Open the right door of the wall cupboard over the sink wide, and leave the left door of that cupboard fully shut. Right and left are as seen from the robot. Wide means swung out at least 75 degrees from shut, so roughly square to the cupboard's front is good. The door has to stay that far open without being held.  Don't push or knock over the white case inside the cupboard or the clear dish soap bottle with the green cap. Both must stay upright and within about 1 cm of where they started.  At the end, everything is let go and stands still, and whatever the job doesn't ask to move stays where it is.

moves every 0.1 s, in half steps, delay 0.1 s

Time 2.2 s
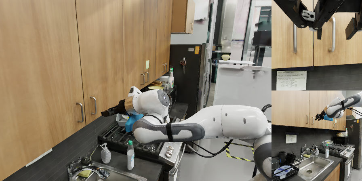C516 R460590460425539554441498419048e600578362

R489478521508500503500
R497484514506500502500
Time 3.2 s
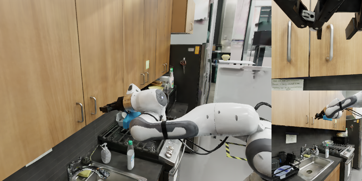C516 R458586464424534555441500419048e597577364

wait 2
R478502520500500500495
R457506540500500500495
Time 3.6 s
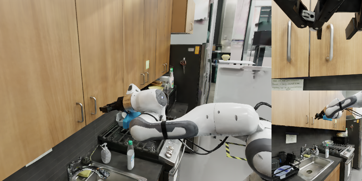C516 R458587464424534555441500419048e596577364

R454506544
R444508549499500502495
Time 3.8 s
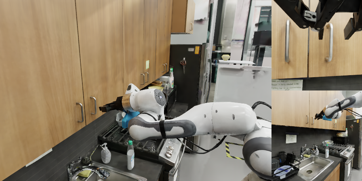C516 R456587466424534556441501419043e594577365

R442504542499498502495
R444502536
